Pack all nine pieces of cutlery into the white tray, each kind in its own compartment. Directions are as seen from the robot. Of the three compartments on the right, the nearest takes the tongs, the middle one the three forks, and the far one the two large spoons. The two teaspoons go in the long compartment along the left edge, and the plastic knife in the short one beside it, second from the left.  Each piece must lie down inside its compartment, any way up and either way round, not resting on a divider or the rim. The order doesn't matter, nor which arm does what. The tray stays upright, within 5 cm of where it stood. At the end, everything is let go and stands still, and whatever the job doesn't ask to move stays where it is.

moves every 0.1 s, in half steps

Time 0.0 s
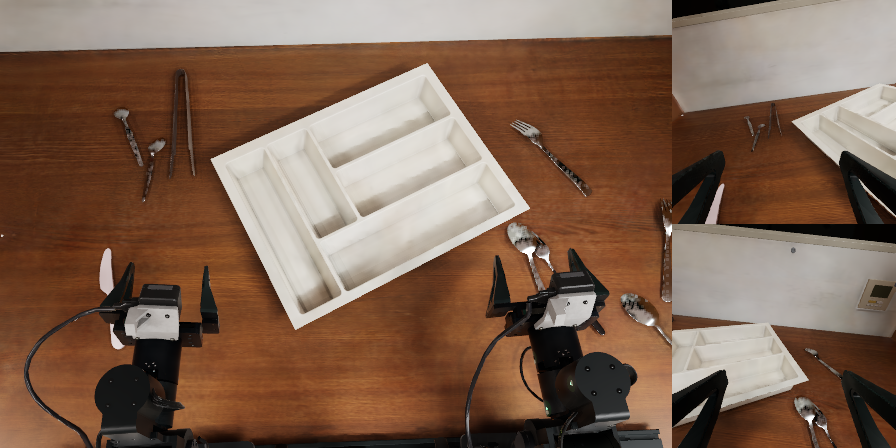C569 R566676309492508599599489509094 L445678305499511599599514500094

L492508516488500498493
L484514535475498498493
L476522553461498497488
L475516561459502497490
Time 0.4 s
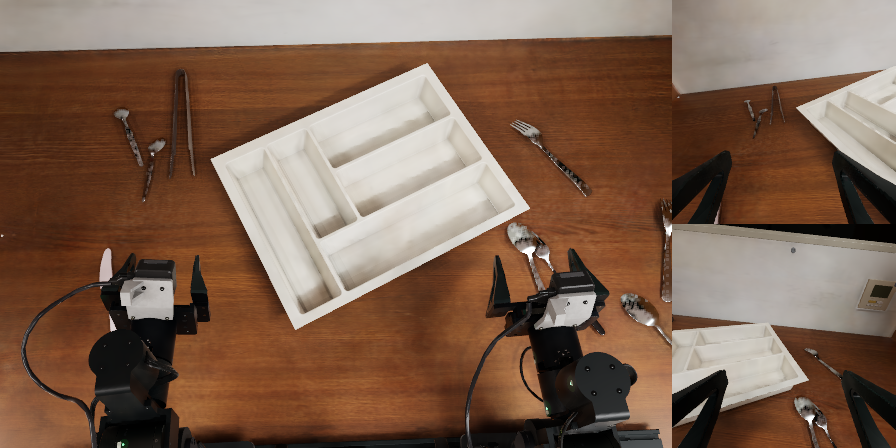C569 R566676309492508599599489509094 L441683311496529596599512501081

L473512567458504499486
L474510569458506499490
L476510570460506499487
L474512569460504499490
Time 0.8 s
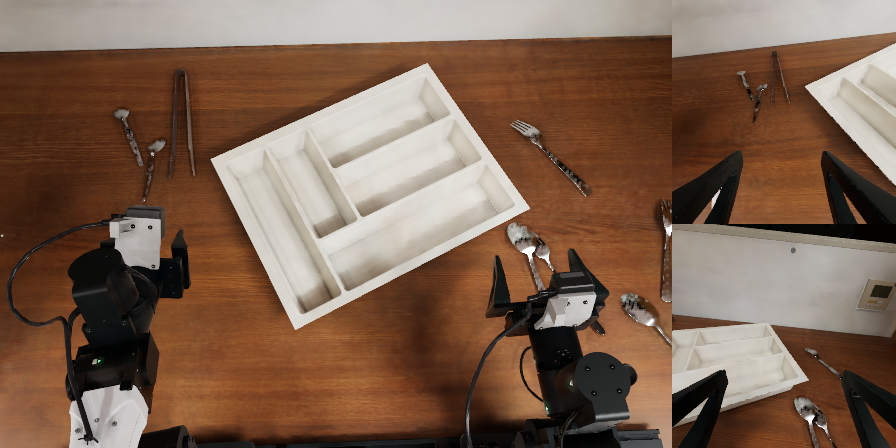C569 R566676309492508599599489509094 L436689322497556583600509498063

L472512571458504499486
L467508573460504501490
L464508575461504502487
L465512573460504501491
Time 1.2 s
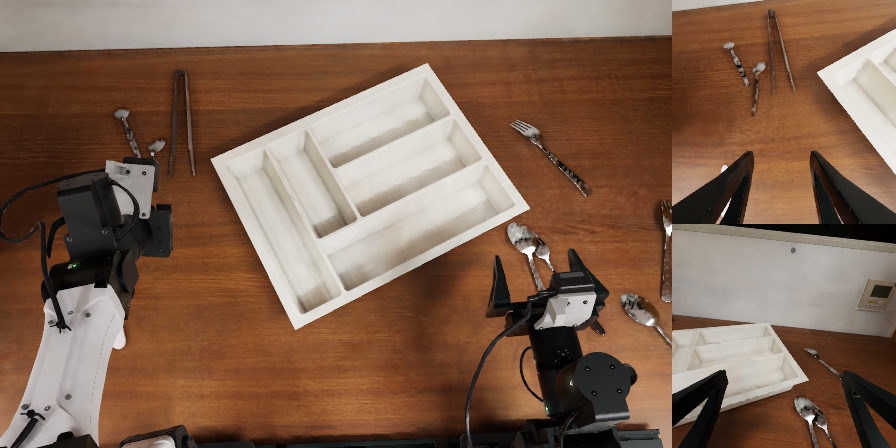C569 R566676309492508599599489509094 L432692332499575566600506495047

L462514574459502503494
L458516574458502505500
L456516574460502506500
L455518576460502506500
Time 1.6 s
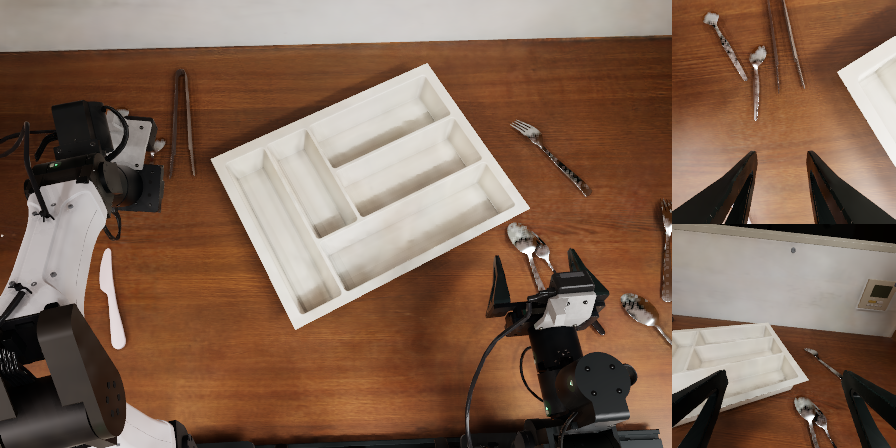C569 R566676309492508599599489509094 L427696344502592538600502492042

L456520569462502506500
L458520562466502506500
L464518551473502506500
L473510535485502506500
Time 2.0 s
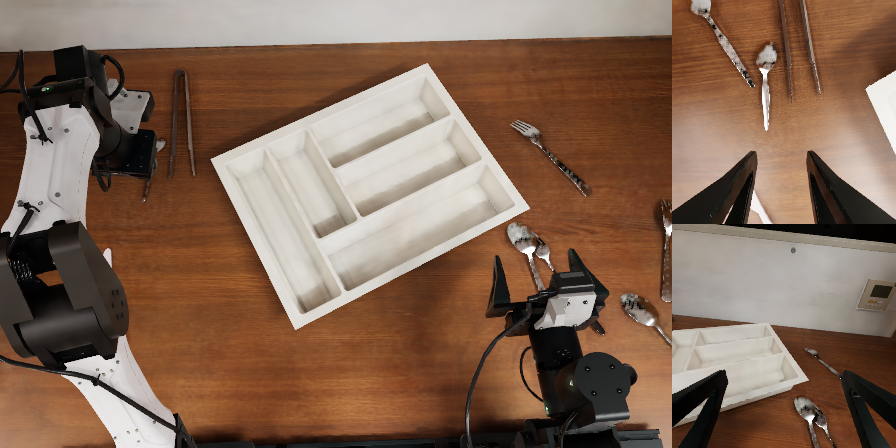C569 R566676309492508599599489509094 L423699354501598519600500491042

L476510528490502505500
L480510523490502505500
L478514526490502505500
L481518519491502503500
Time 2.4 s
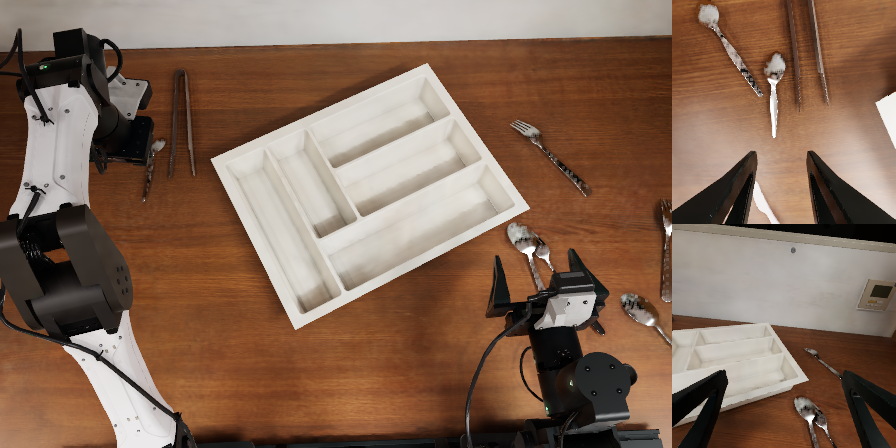C569 R566676309492508599599489509094 L421700358500599514600501490042

L482516517491502503500
L482514515491500503500
L482516517491500503500
L482518515491500503500
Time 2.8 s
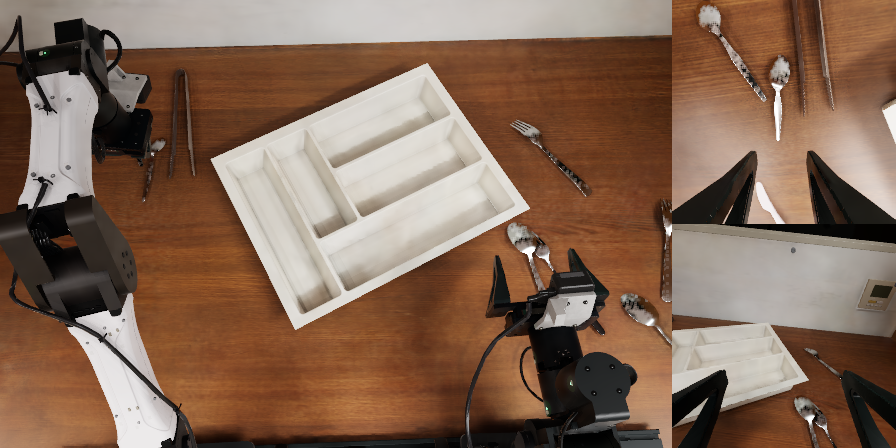C569 R566676309492508599599489509094 L419700361500600510599501490042

L486516510493500502500
L488514504
L490510499
L492510499
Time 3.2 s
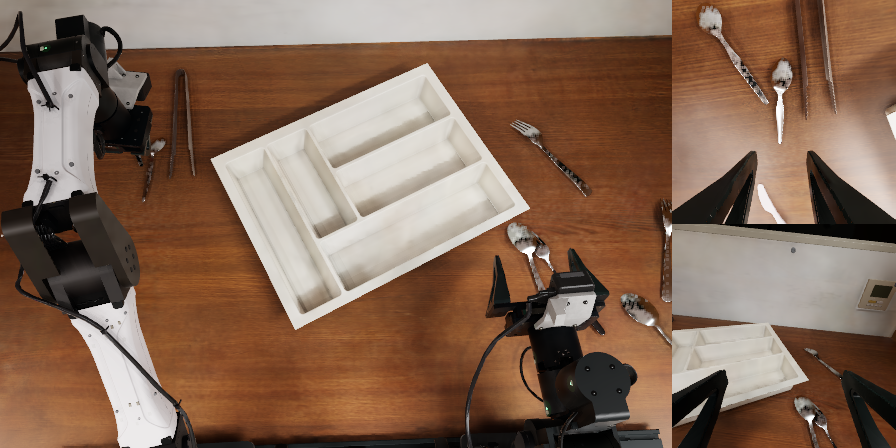C569 R566676309492508599599489509094 L419701362500600509599501490042

L491512497
L492510497
L494508498
L498504499
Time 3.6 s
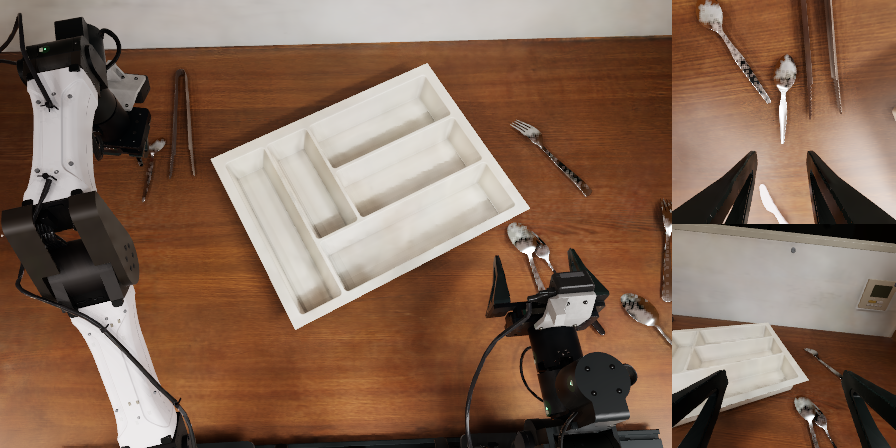C569 R566676309492508599599489509094 L418702361499600507599501490042

hold
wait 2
L500518500498502499500
L499536497496504499500
L499562496492506497500
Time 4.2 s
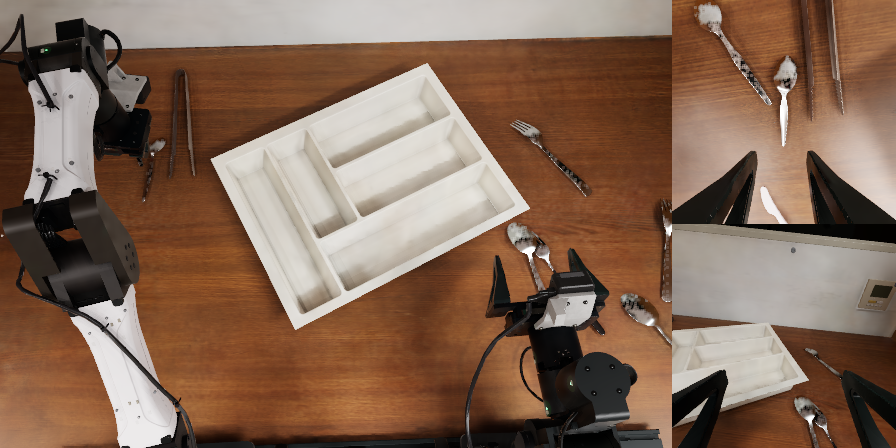C569 R565676309492509599599489509094 L417704362499600507599502489042

L500580494488506498500
L501570490488504498500
L503562491491504497500
L503548492494504498500
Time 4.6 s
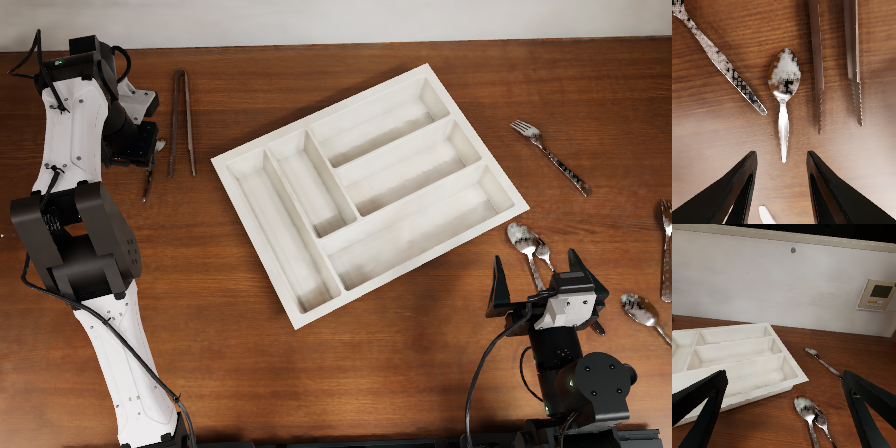C569 R565676309492509599599489509094 L417714362500600503599501486042

L502546494494502498500
L503544491492502497500
L503540491494502498500
L503534492
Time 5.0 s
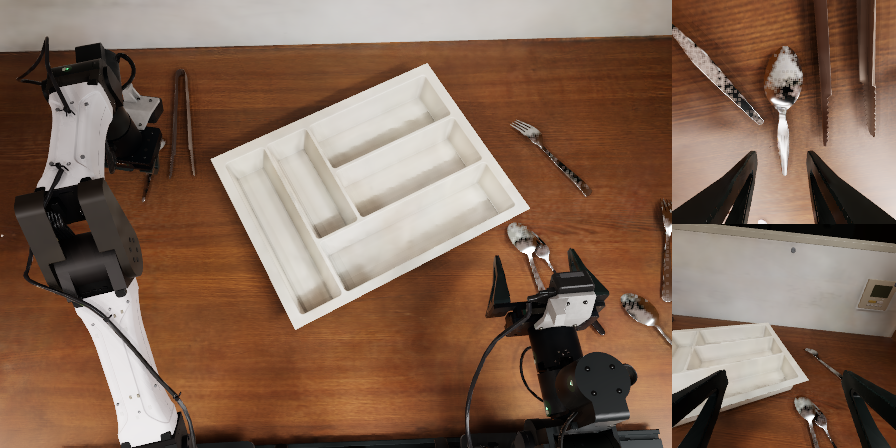C569 R565676309492509599599489509094 L417718362500600502599500485042

L504530495
L503530497
L503534497
L505532497
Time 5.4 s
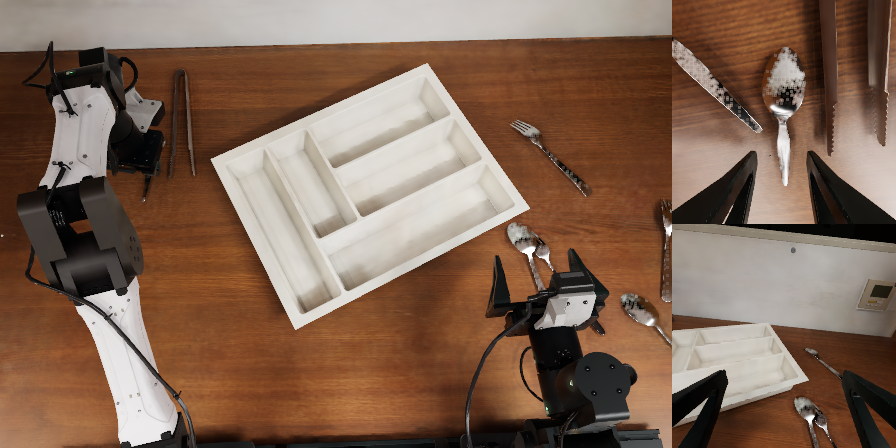C569 R565676309492509599599489509094 L417721362500600501599500485042

L504524495
L504516495
L504514493
L504514493
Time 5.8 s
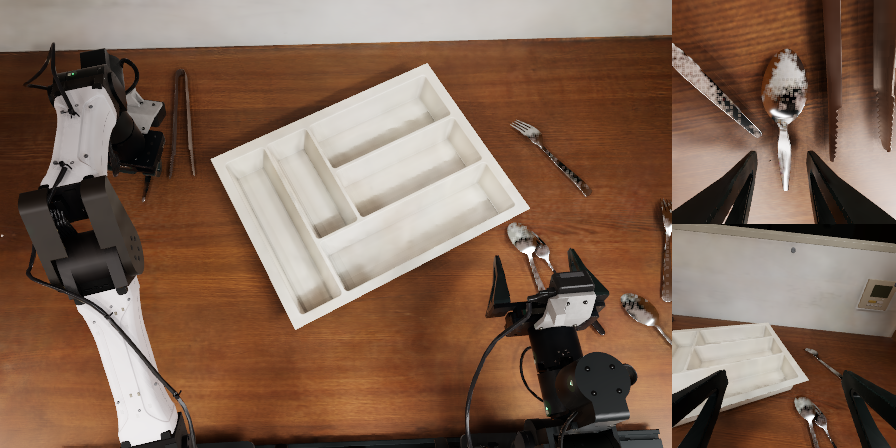C569 R565676309492509599599489509094 L417722362500600502599500485042

L504514493
L504510495
L503506497
L503504499
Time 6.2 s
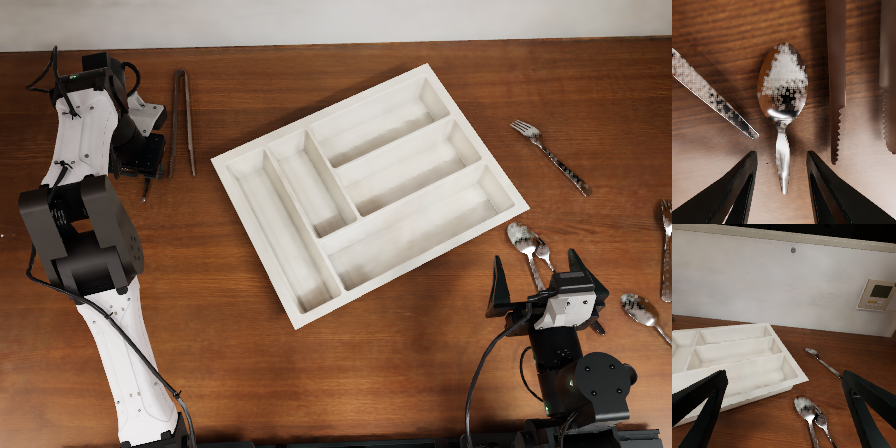C569 R565676309492509599599489509094 L417723362501600501599500485042

L503502499
hold
hold
L502500501500500500460
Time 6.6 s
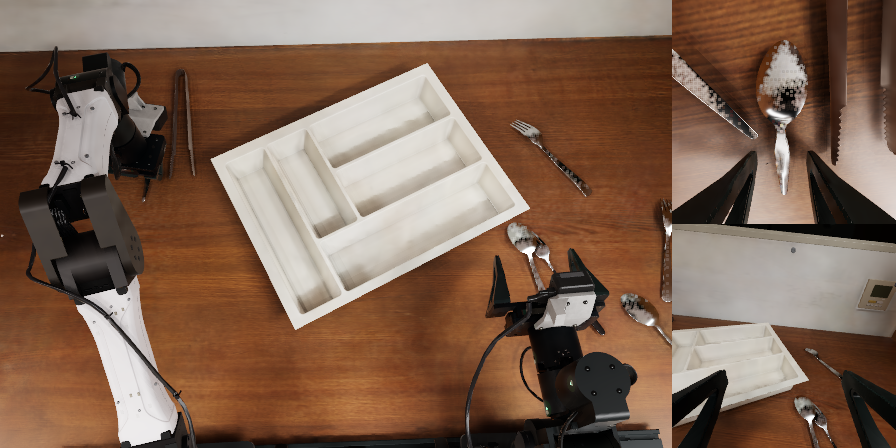C569 R565676309492509599599489509094 L417724362501600500599500485029

L502500501500500500460
L500500500500500500485
L500500500500498500489
L500500500500500500489
L500500500500500500489
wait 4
L499470502506500502490
L496442505512500502490
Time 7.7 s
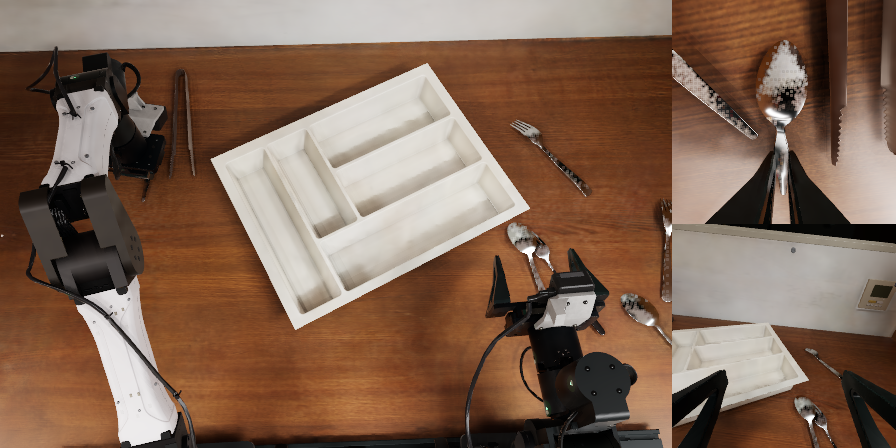C569 R565676309492509599599489509094 L417724361501600500599500485011

L498408506512498502490
L501376509512496502490
L513360511516492503490
L523358514521488505490
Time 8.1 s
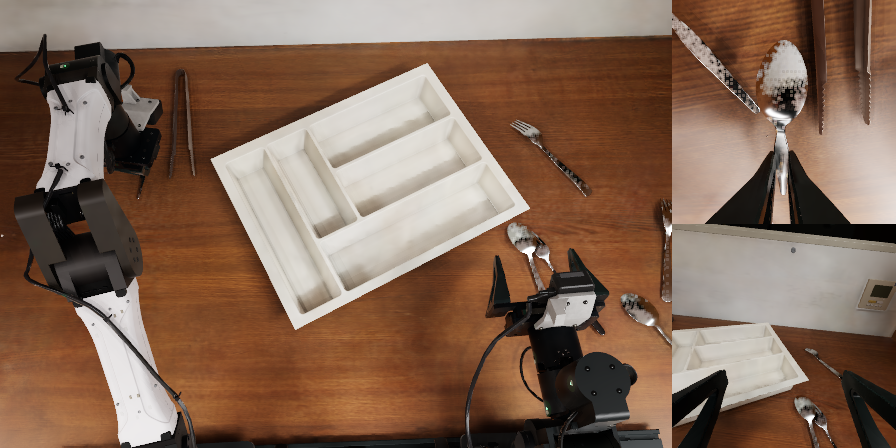C569 R565676309492509599599489509094 L418715359501600499599499487011

L540376494518484504490
L558390486516482503490
L569410470510480501490
L570426460508478501490
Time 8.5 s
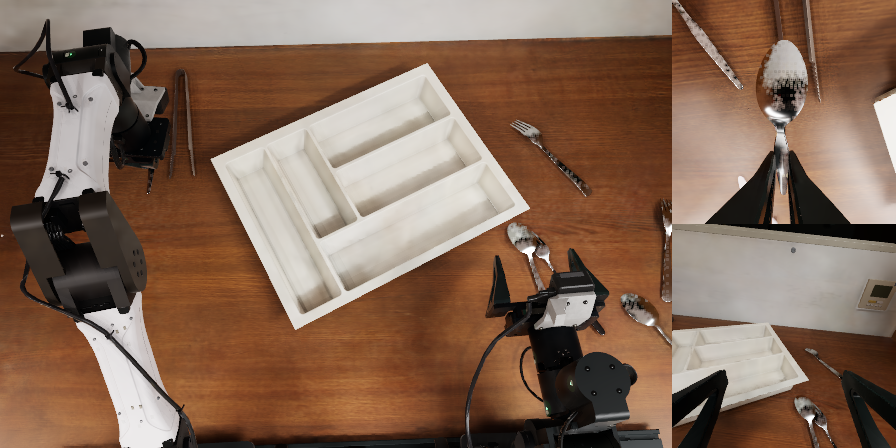C569 R565676309492509599599489509094 L427704356501600501600499494011

L567442457506476500490
L567446459508476501490
L568450462508474501490
L568452462508474501490
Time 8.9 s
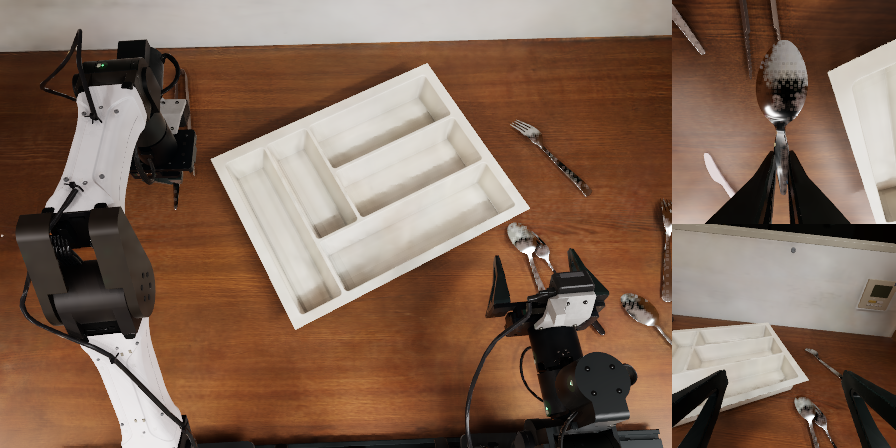C569 R565676309492509599599489509094 L439701348501600499600499503011

L568456462506474500490
L567460459506474500490
L568462460508474501490
L568462460508474501490
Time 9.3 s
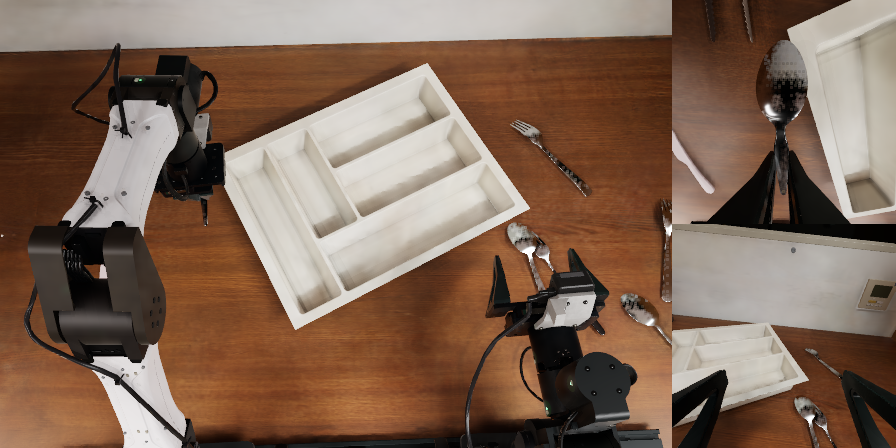C569 R565676309492509599599489509094 L450700340501600496599499513011

L568462460508474501490
L568464460508474501490
L567466459508474501490
L567468459508474501490
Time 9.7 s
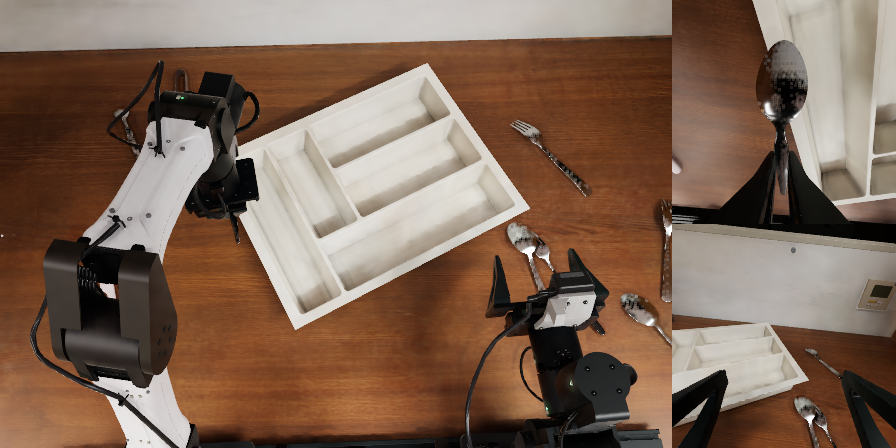C569 R565676309492509599599489509094 L462700332501600495598500522011

L567468459508472501490
L567470459510472501490
L567474459511472499490
L565476458511472499490
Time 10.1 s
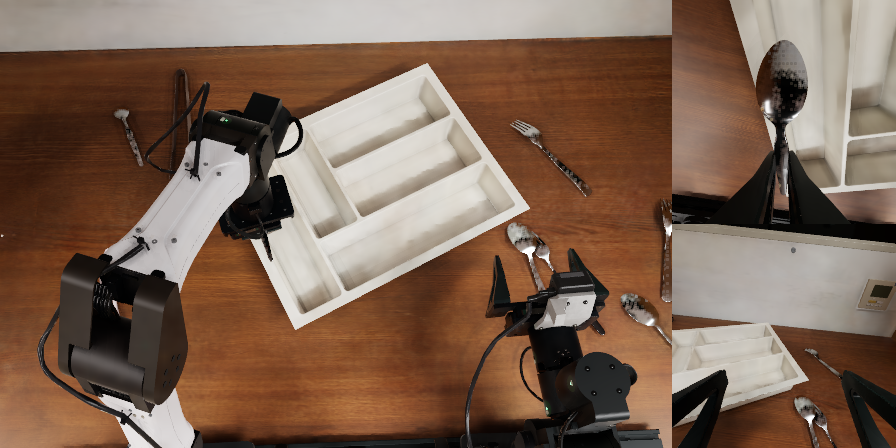C569 R565676309492509599599489509094 L474700325501600495595501531011

L562484460509472499490
L561492462509472499490
L554510465509474499490
L549522468509476499490
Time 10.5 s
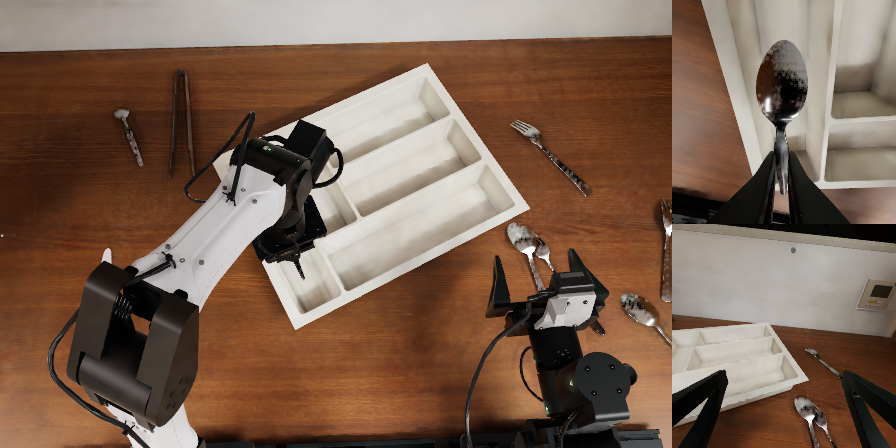C569 R565676309492509599599489509094 L485704318501600497592501540011

L529536476506480500490
L515540486506486500490
L502528494506490500490
L499526497504494501490
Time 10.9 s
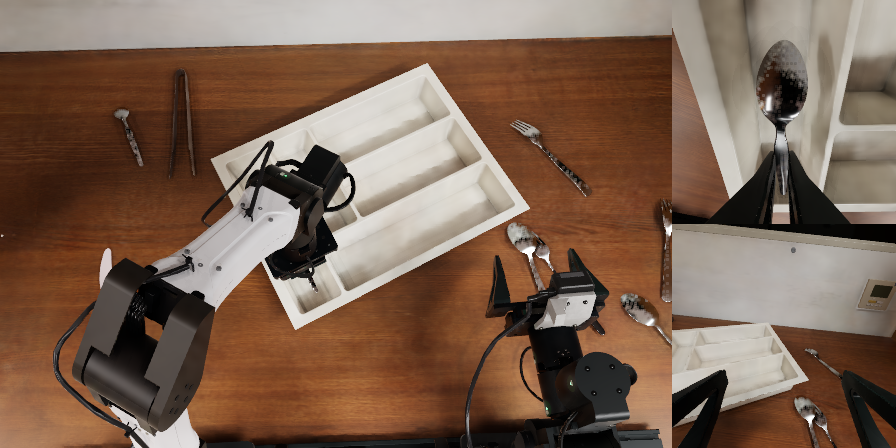C569 R565676309492509599599489509094 L488712316502600499589499546011

L498528499
L498530499
L495528496
L497520497
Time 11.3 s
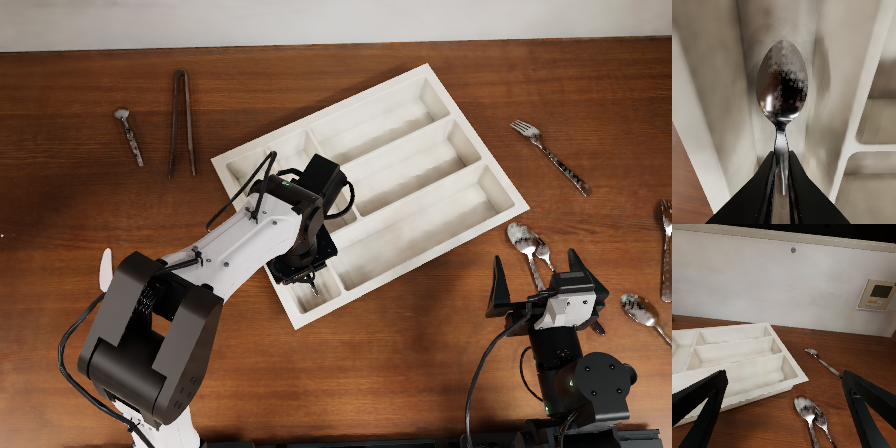C569 R565676309492509599599489509094 L488717316502600499589498546011

L496514501
L496512501
L495514503
L495514503
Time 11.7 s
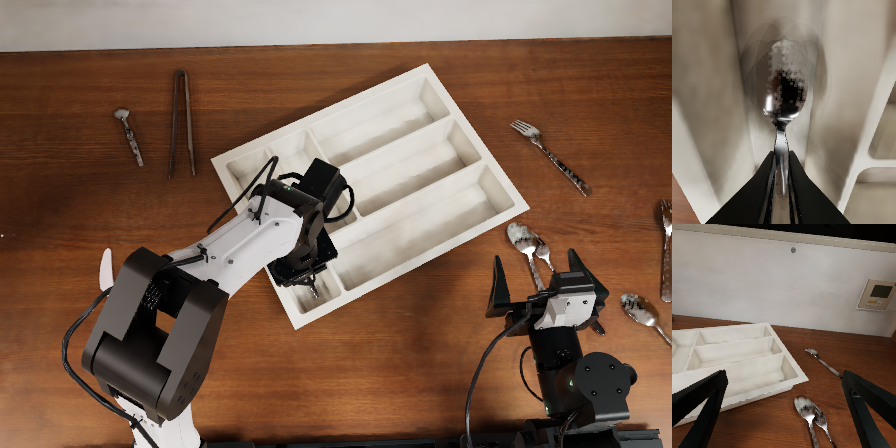C569 R565676309492509599599489509094 L488720316502600499589498546011

L495514503
L493508502
L493504502
L495500503
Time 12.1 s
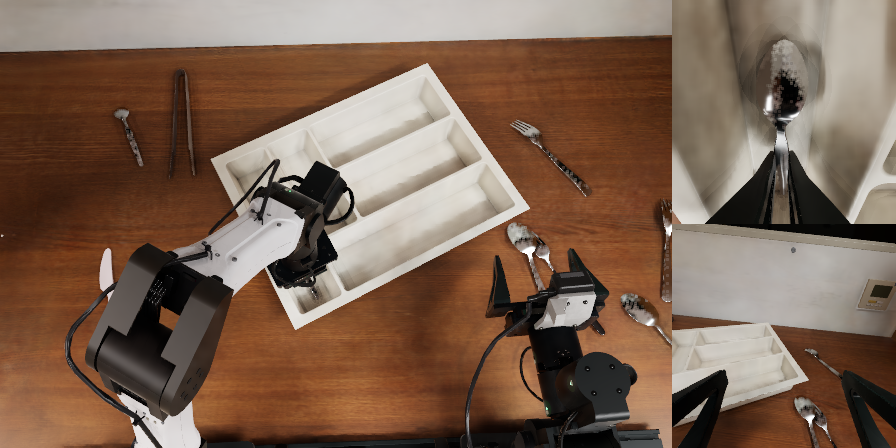C569 R565676309492509599599489509094 L488722316502600499589499546011

L495498503
L495498503
L495498503
L497498503
L497498503
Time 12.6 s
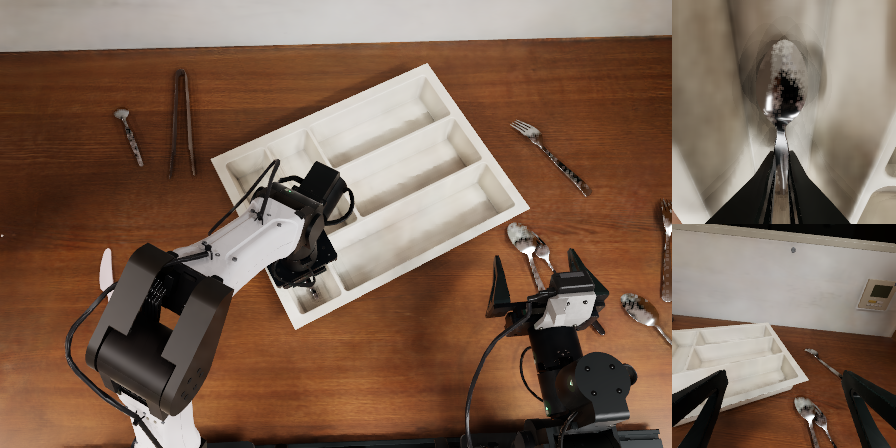C569 R565676309492509599599489509094 L487722316501600499589499546011

L499498502
hold
hold
L500498500500500500514
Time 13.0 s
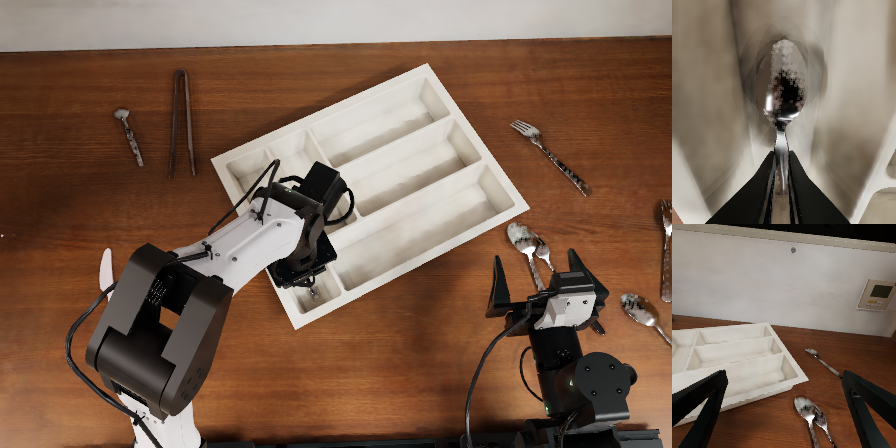C569 R565676309492509599599489509094 L487722316501600500589499546012

L499498502500500500511
L499498502500500500508
L502498501
hold
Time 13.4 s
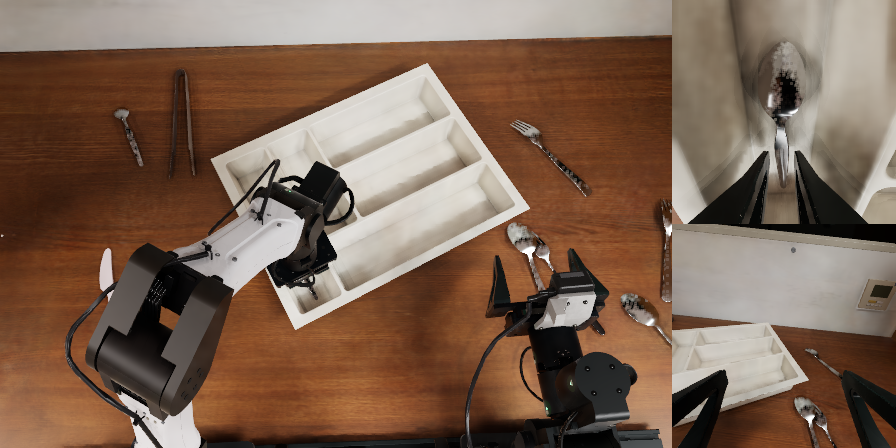C569 R565676309492509599599489509094 L487722316501600500589499546022

hold
L499466502505500497500
L501436503511500493500
L502404507513500494500
L504382514515500492500
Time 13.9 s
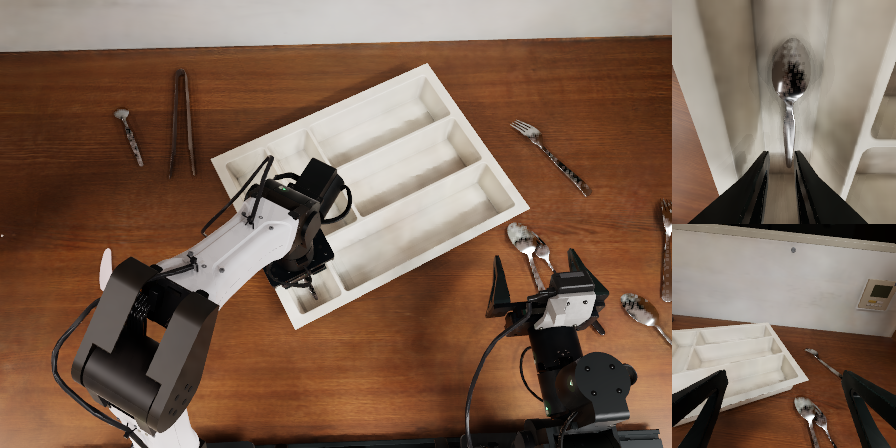C569 R565676309492509599599489509094 L486714314501600500589499546022

L489394532515500494500
L472412545516500497500
L452438554515502499500
L441452556516504501500
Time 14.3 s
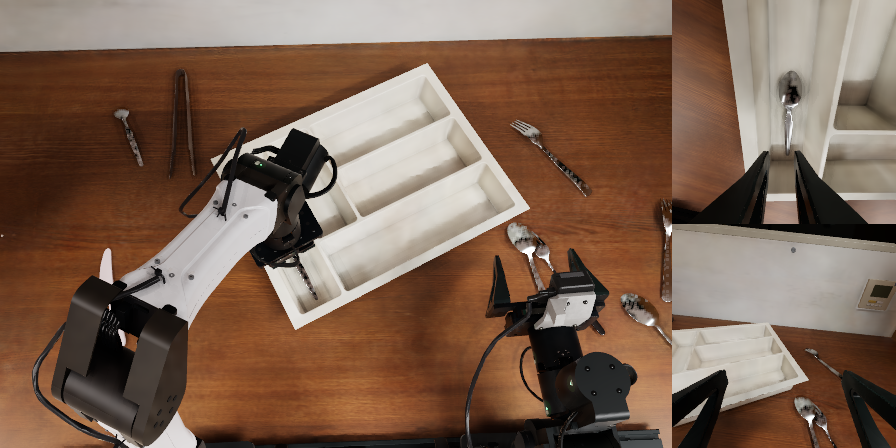C569 R565676309492509599599489509094 L481704320501600505587496549022

L437462557514508503506
L435466556514510503506
L436474559511510504505
L435482556509510505500
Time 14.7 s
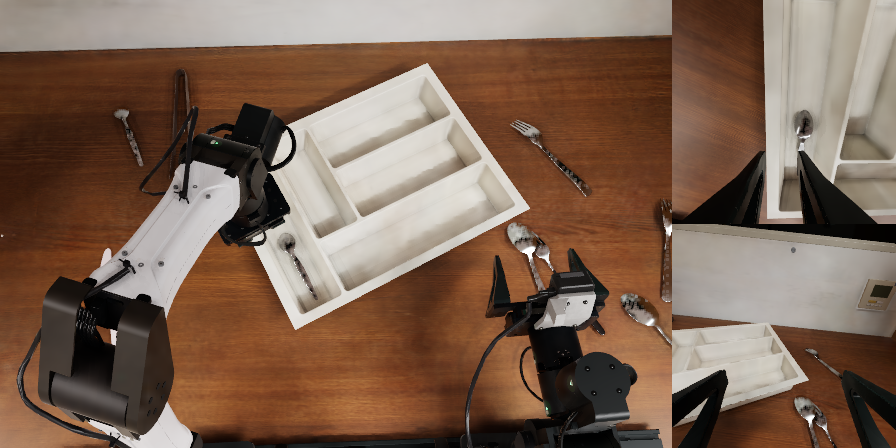C569 R565676309492509599599489509094 L469700329500599510587495549028

L437488557509510505500
L433496554504512506500
L433496555504512506505
L434496558507512504505
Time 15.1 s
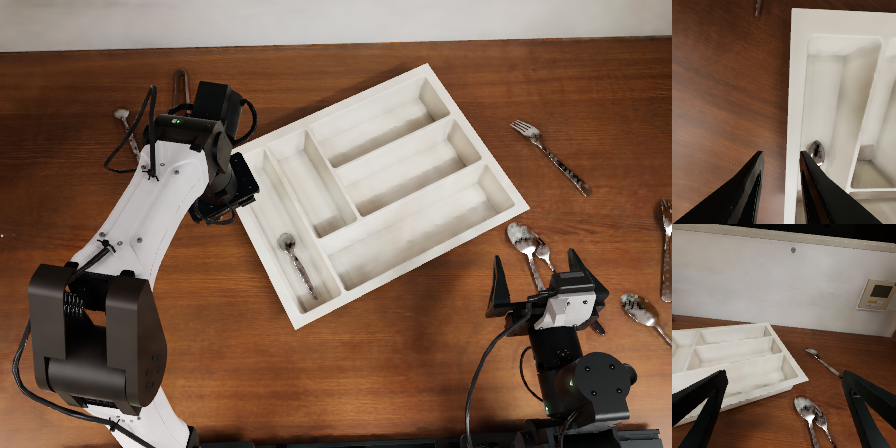C569 R565676309492509599599489509094 L458700337498599513588496548032

L435496556507510504505
L436496559507510504500
L435496562508510503500
L435496562508510503500
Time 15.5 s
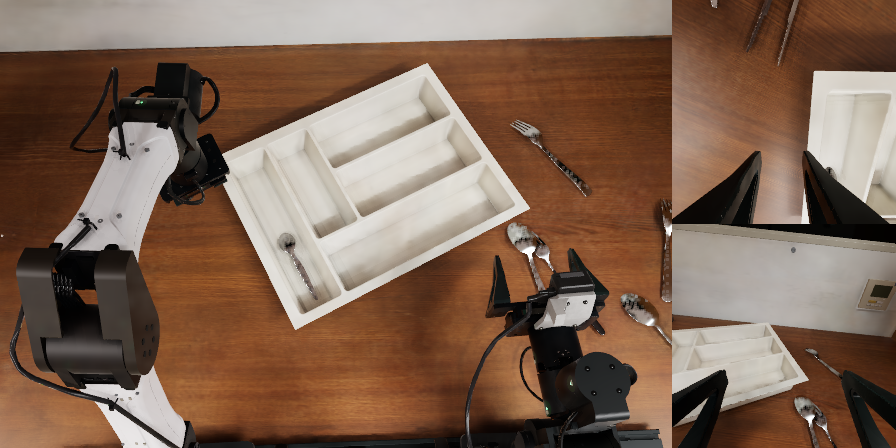C569 R565676309492509599599489509094 L446700346496599515588497547035

L435498561509510503500
L438500559509512503500
L438500559510512501500
L437502561510510501500
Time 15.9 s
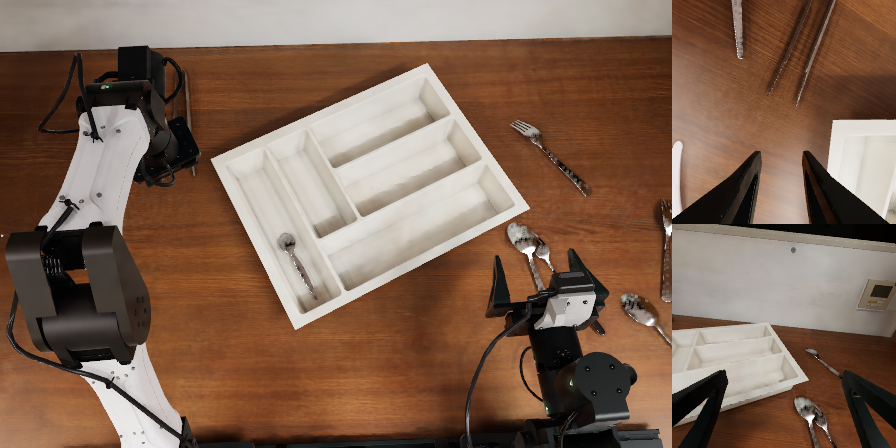C569 R565676309492509599599489509094 L434701354494598519589497546035

L437502561511510499500
L440504560511510499500
L440504560511510499500
L442504561511510499500
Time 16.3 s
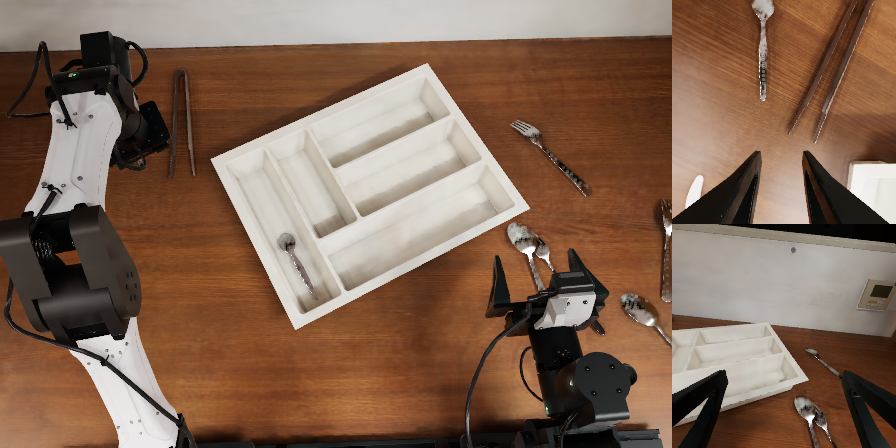C569 R565676309492509599599489509094 L422702363491597523589497546035

L466502545509510497500
L470502538508510496500
L471500541508510496500
L469500542508508496500
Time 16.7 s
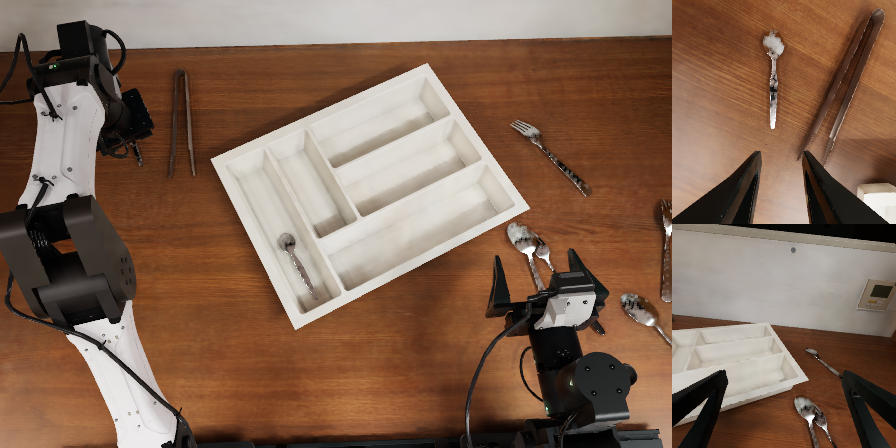C569 R565676309492509599599489509094 L415702369491596527590496544035

L481504525505508497500
L487504521503508497500
L489502521504508495500
L486502523504506495500
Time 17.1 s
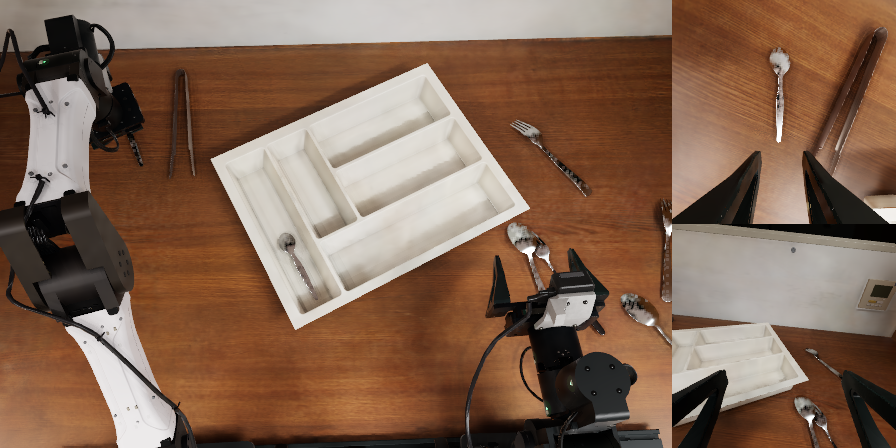C569 R565676309492509599599489509094 L411702372490595528590496543035

L487504519502506494500
L490504518502506494500
L494502519504506495500
L494502517504506495500
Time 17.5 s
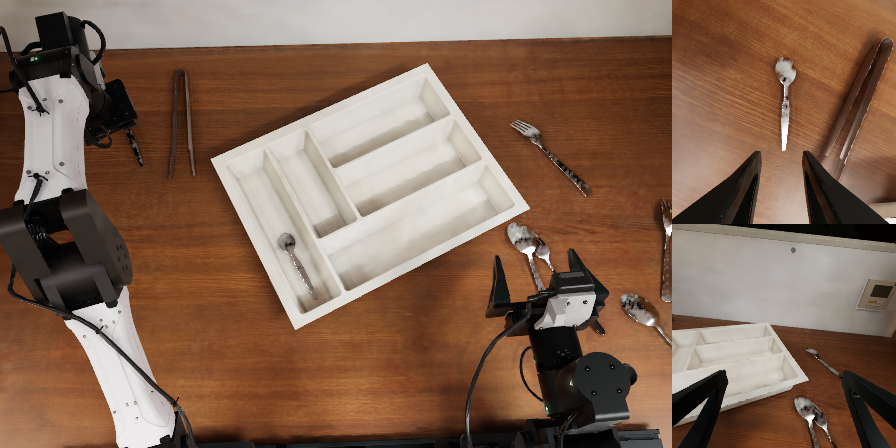C569 R565676309492509599599489509094 L408703374490595529590496543035

L492502516503506497500
L496504513501506496500
L501504509501506496500
L504504506502506494500
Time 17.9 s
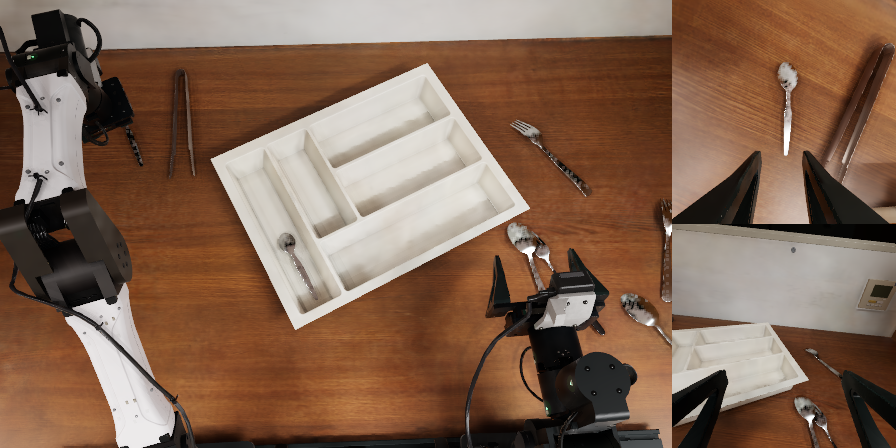C569 R565676309492509599599489509094 L407703375490595529590496543035

L504502506502504494500
L504502506502504494500
L504502506501504496500
L504502506
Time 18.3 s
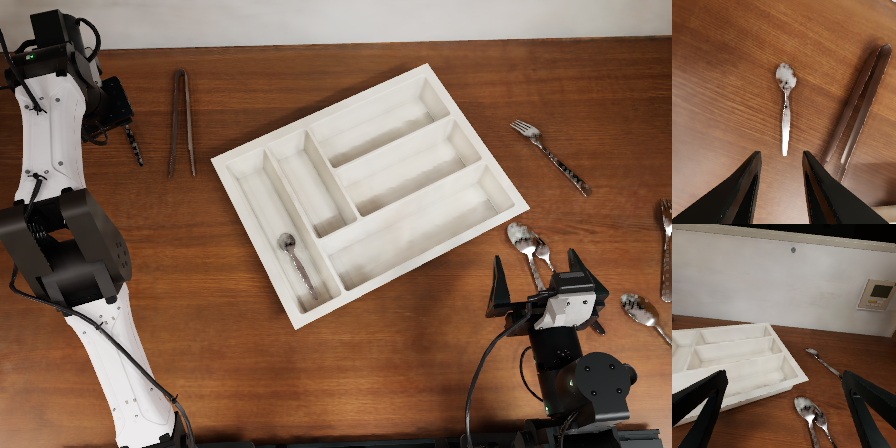C569 R565676309492509599599489509094 L407703376491595530591495542035

L503502503
hold
hold
hold
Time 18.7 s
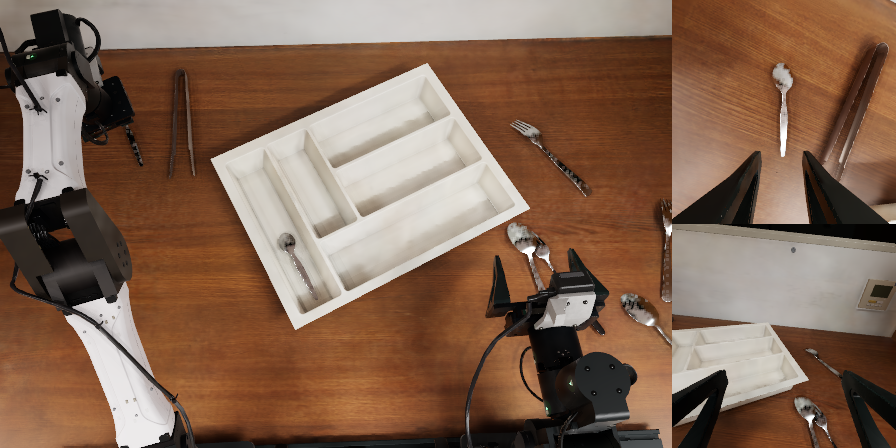C569 R565676309492509599599489509094 L408703376493595530591494541035

hold
L497518508
L495536515499498502500
L497560522497498503500
L497566527496496505500
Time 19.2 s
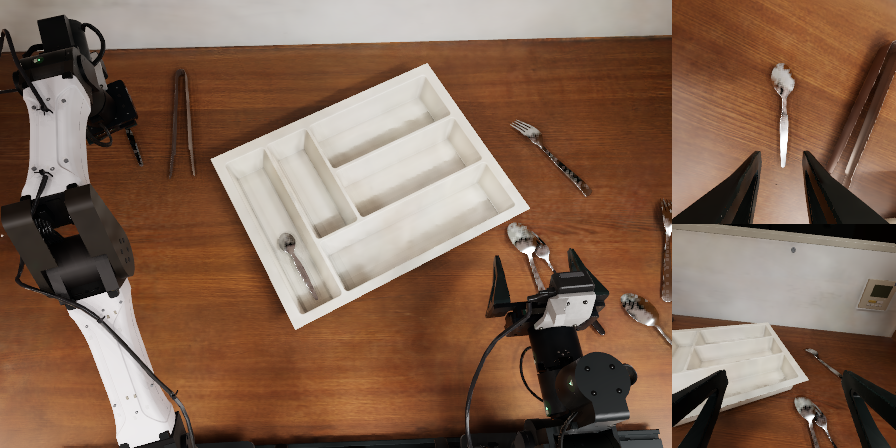C569 R565676309492509599599489509094 L407710378493596528591494541035

L499548521498496506500
L496534520500496506500
L496524520504494508500
L497524522504494508500
